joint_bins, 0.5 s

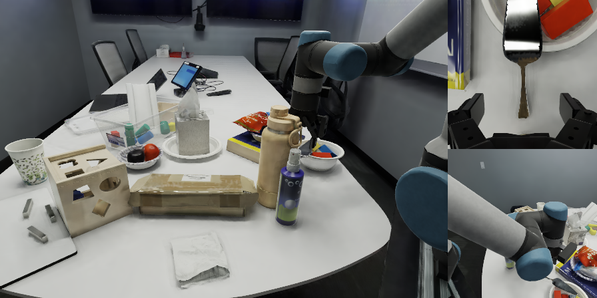R joints -220 -83 127 -134 -91 52, 422 -180 118, 0 -2 -100, -100 4 0, 72. Camera 192 551 437, 51 -75 -43, -82 -57 2

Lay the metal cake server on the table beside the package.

128 128 128 128 128 128 216
